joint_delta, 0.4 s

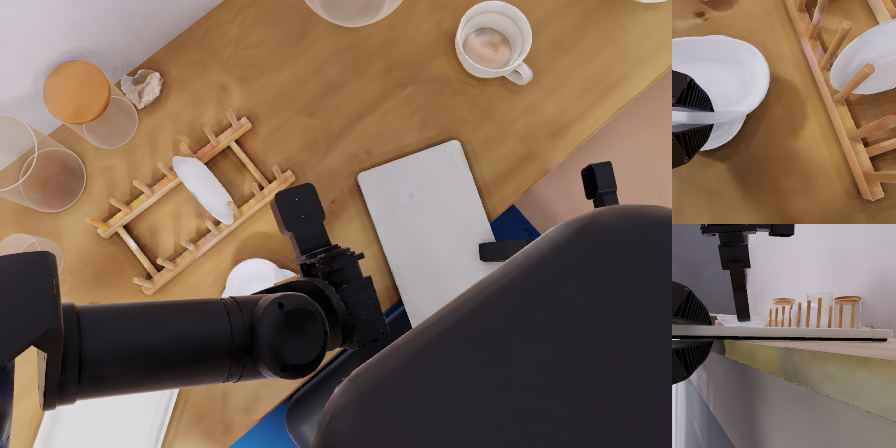R joints 33 -28 12 -64 -68 20 79, 93 -203 5, 60 80 0, 0 0 -100, 11. L joints -78 13 -135 -119 136 -17 79, 225 53 45, 24 22 -95, -29 -91 -29, 10. Camera 159 24 887, 12 -9 -99, -63 -78 0

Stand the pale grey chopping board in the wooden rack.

R499501500501500500501489 L450582518392485486475490
